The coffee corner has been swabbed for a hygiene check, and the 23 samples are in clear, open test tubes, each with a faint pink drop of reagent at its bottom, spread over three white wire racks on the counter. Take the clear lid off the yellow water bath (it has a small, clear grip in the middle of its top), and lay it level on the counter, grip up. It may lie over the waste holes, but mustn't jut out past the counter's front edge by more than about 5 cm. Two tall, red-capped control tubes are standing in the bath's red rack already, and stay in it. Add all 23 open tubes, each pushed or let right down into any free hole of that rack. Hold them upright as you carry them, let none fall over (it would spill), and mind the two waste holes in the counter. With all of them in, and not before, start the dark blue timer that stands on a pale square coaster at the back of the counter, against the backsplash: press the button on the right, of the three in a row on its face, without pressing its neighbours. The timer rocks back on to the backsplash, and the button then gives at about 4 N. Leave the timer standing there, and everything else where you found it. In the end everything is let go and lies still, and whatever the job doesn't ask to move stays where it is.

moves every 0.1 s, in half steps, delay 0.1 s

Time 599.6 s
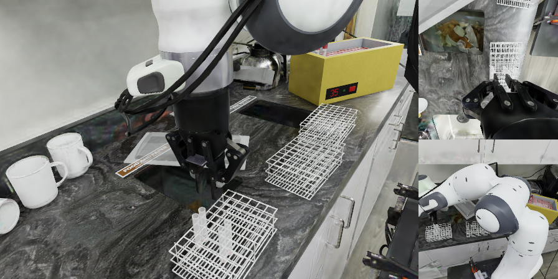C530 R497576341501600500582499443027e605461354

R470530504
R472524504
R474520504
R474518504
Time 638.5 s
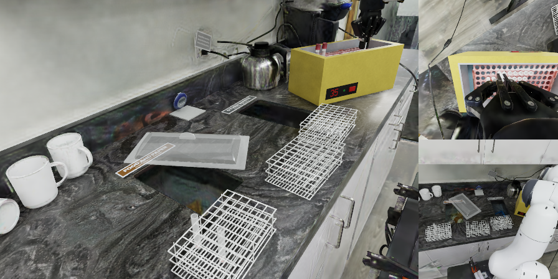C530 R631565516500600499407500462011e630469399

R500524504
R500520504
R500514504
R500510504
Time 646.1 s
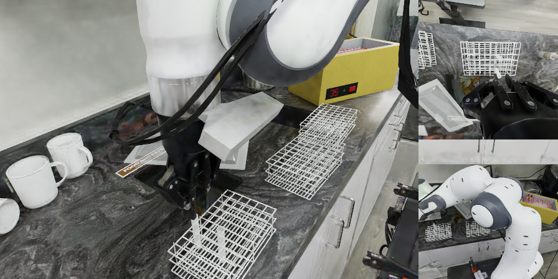C530 R491581338500600499444499417026e599464356

R496502502
R500500502
hold
R504498502
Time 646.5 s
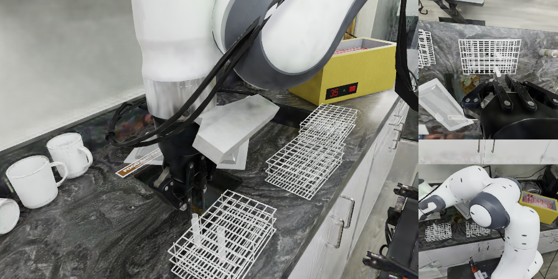C530 R490582338500600499443499418026e598465356

R504498502
R504498502
R504498500
hold
hold
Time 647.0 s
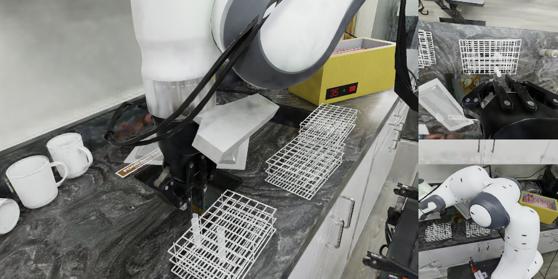C530 R490582338500600500443500418026e598465356

R500506502
R498516502
R498526502
R498534500
R496538500
R494538498
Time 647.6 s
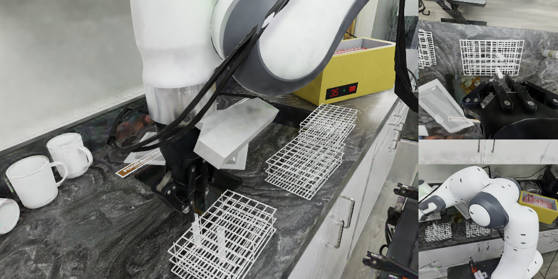C530 R491584339502600500443501418026e597466356

R492532497
R492526497
R492518497
R492512497
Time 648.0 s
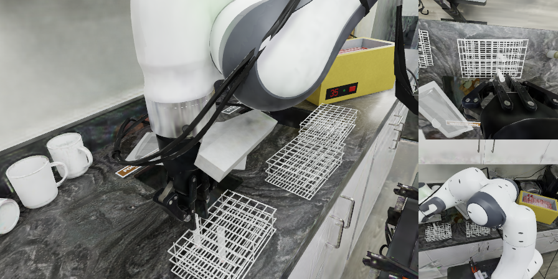C530 R491588339503600500443502418026e595467357

R492508499
R492506499
R492506499
R496506498
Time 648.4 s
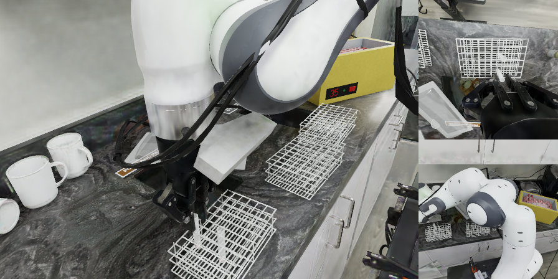C530 R490589339502600500443501418026e595468357

R500504498
hold
R504502500
R504500502
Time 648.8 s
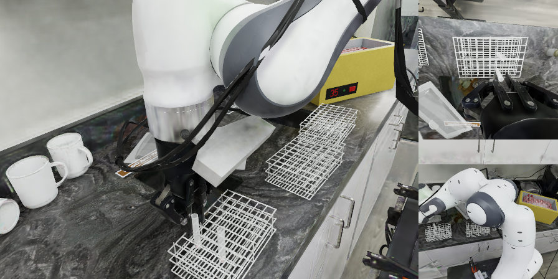C530 R490590338500600499443500418026e594468357

R504498502
R504498502
R502496502
R502496502
R502496502
R502496502500502500473
R502496500500502500473
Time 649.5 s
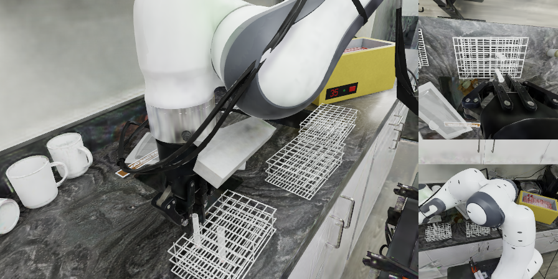C530 R490590339500600499443500418025e594468357

R502496500500500500477
R502496500500500500486
R502496500500500500488
R502498500500500500488
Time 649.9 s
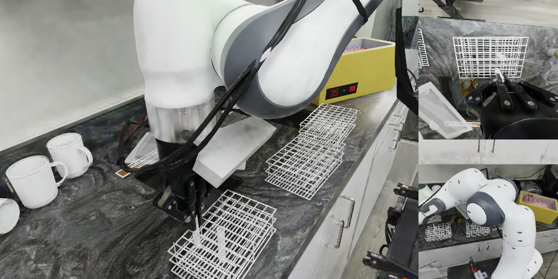C530 R490590339500600500443500418011e594468357

R502500500500500500488
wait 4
R502482496
R503464492
R503444490
R507432489
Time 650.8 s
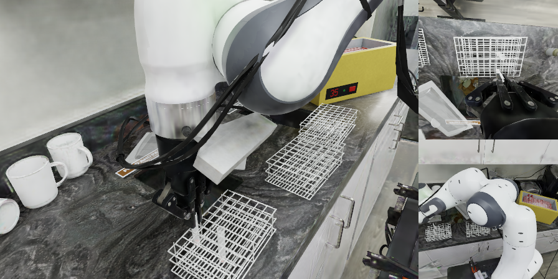C530 R490588339499600500443500418011e596467356

R509428489
R509426489
R507426489
R505426490498498494490
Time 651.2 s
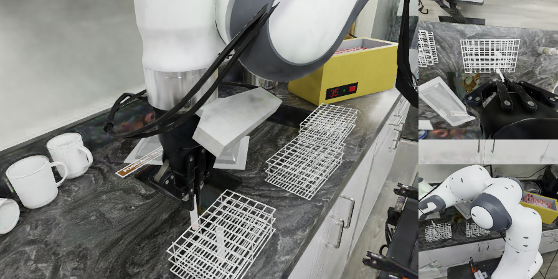C530 R490578339498600501442500419011e601463355

R506406494496496494490
R506388496496496494490
R535390536496498494490
R566400573496498496490
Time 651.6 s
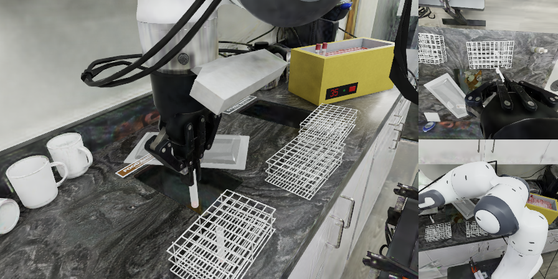C530 R491565339498600502441501420011e607460353

R595430611496500496490
R616456636496500496490
R631476643496500496490
R637482640496500496490
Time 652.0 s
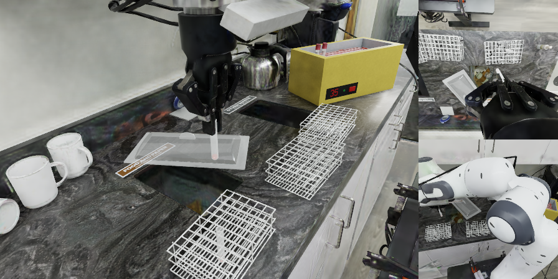C530 R502553356499600502438501421011e619455352

R636482634496500496490
R634480630496500498490
R632480629496500498490
R630480629496500498490
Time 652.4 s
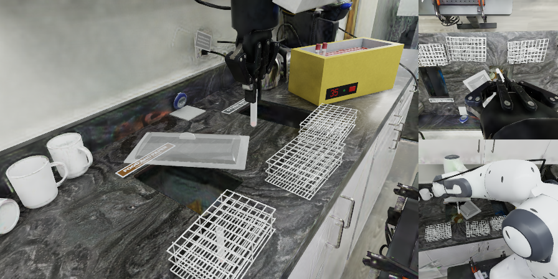C530 R520551379500600501436501424011e633452349

R628480629496500498490
R624480629496500500490
R622480629496504500490
R620478631498506498490
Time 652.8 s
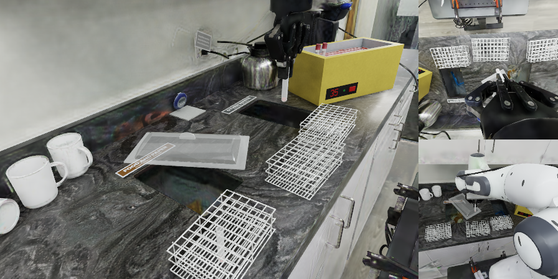C530 R539548401500600501432500426011e644452347

R620478633498508498490
R619478638500510496490
R619480640500512496490
R617480642500512496490
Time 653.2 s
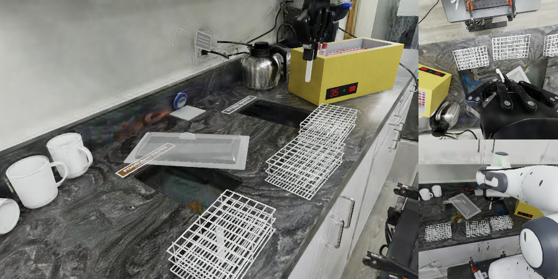C530 R557545422499600500426499432011e649452346

R615478642498512496490
R613474646498512496490
R609472650498512494490
R608474656498512494490
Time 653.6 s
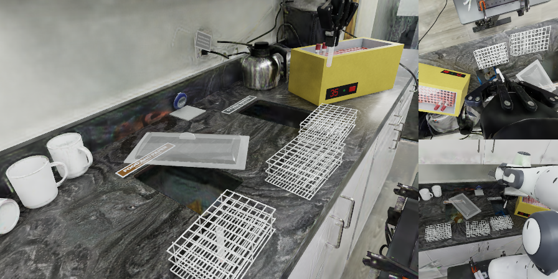C530 R576543442497600501420498440011e650452348

R606478661497512492490
R606482665495514492490
R607486669495512490490
R607488671495510492490
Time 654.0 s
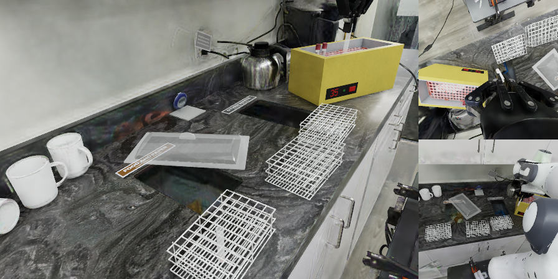C530 R594539462497600502414498449011e647452354

R605492671495508492490
R603496671494508494490
R601498671494506494490
R601500673494506494490
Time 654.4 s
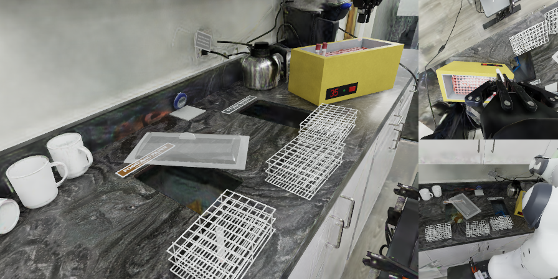C530 R612537484498600503410500457011e641453366

R597502669494506496490
R593506668492506497490
R573532643492502497490
R555558620494498496490
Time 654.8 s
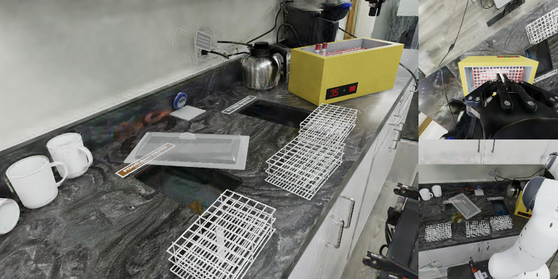C530 R629536504498600503407500464011e635459382

R526578584494494496490
R506584556494494496490
R495574540496492498490
R492560533500492500490
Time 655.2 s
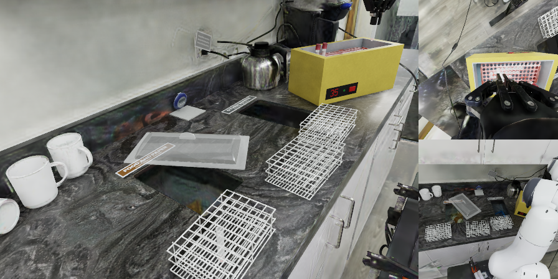C530 R635546514500600500406500466011e632465394

R492546529500492502490
R492540523500492502490
R493536519500492502490
R493534517500494502490
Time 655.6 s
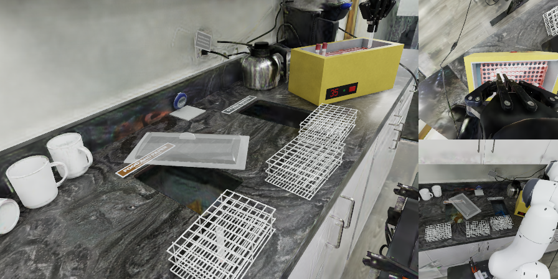C530 R635551515501600499406501466011e631467396

R493532515500494502490
R493528515500494502490
R491524515500494502490
R491522515500492504490
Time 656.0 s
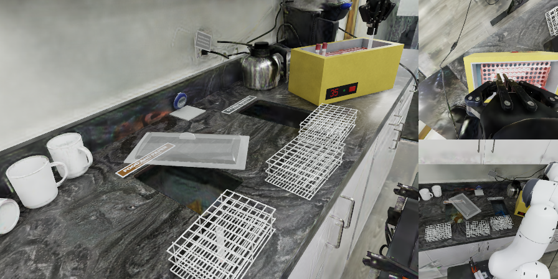C530 R636553516502600500406501466011e631467397

R491520515500492504490
R491520515500492502490
R491518515500494502490
R493518513
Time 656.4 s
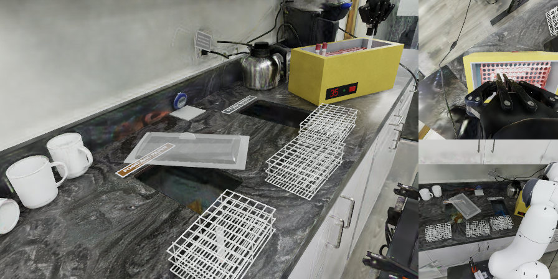C530 R635554516501600500406501465011e631467397

R495512510
R499504510
R501496508
R500492506
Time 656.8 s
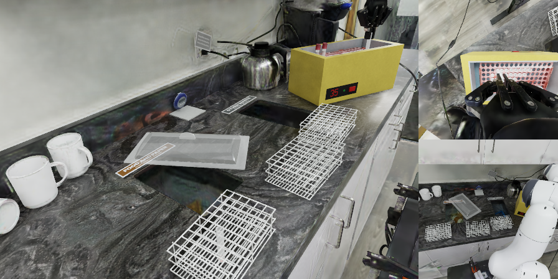C530 R635557517500600500407500463011e631468398

R498494504
hold
hold
R500502496
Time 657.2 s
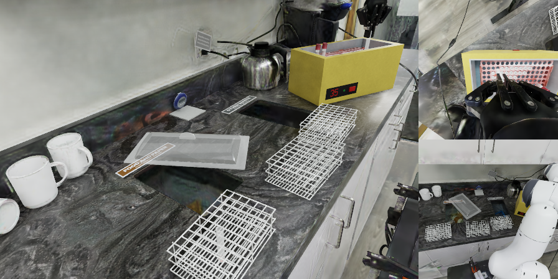C530 R634556518500600501407500463011e631469399

R500500496
R500500496
R500498496
R500498496
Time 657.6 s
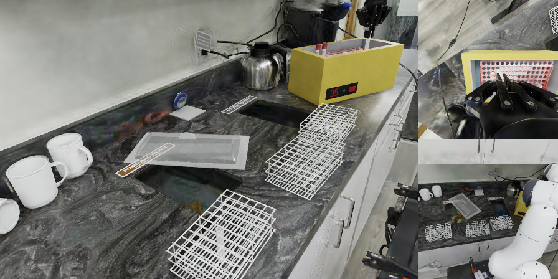C530 R634556518500600500407500463011e631469399

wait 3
R502502498
R502504498
R502506498
R500510498
R500512498
R500516498
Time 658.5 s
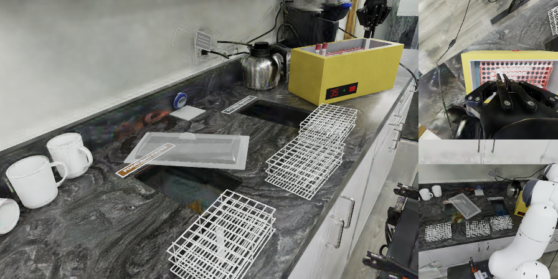C530 R634556517500600500407500463011e631469399

R500518500
R500520500
R500522500
R500524500
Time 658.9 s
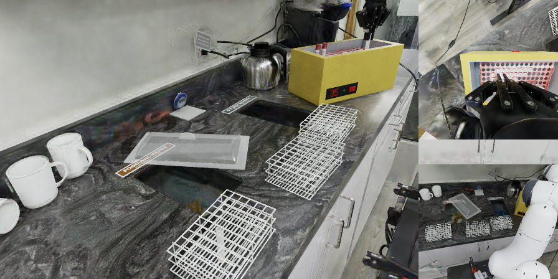C530 R634558517501600499407500463011e630469400

R500518502
R500520502
R502522502
R502522502
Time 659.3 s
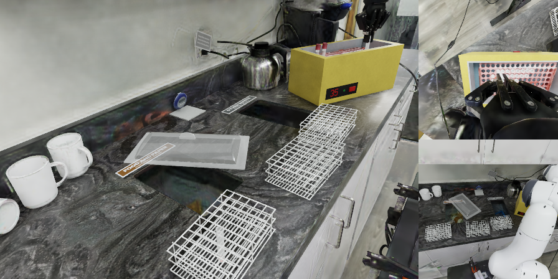C530 R634560517501600498407500463011e630470400

R502524500
R502526500
R500524500
R500526500
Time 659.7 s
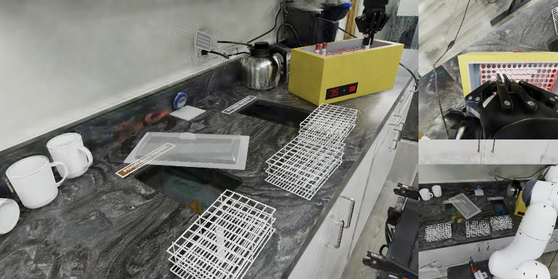C530 R635562517501600498407500464011e630470401

R500526498
R500524498
R500524498
R500524500
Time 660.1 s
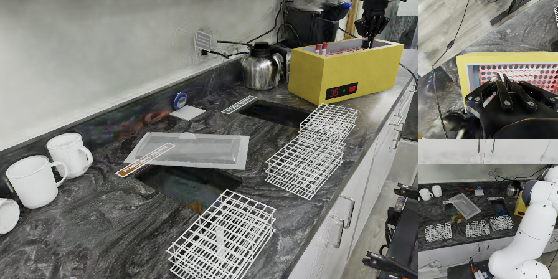C530 R635565517501600498407500464011e630471401

R500524500
R500518500
R500514500
R500510500
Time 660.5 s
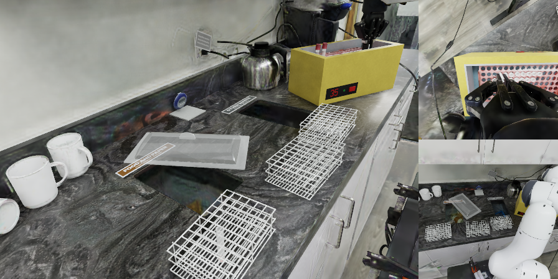C530 R635567517501600498407500464011e630471402

R500508498
R500508498
R500506498
hold
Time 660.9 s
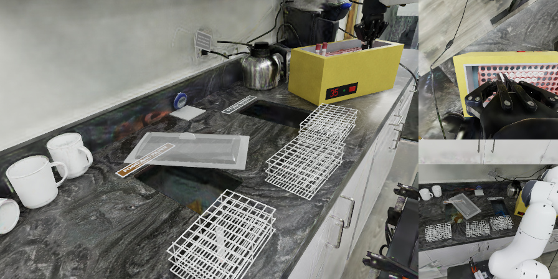C530 R635568518501600499407500464011e629471402

R500496496
R500496496
R500496496
R500496496
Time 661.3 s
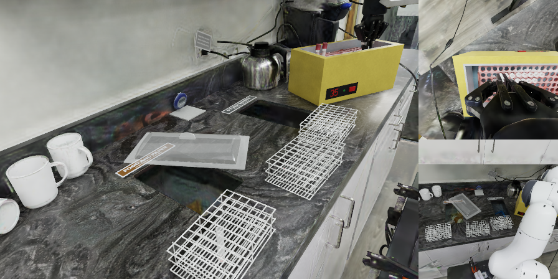C530 R635568518501600500407501463011e630471401

R500498496
R500498496
hold
hold
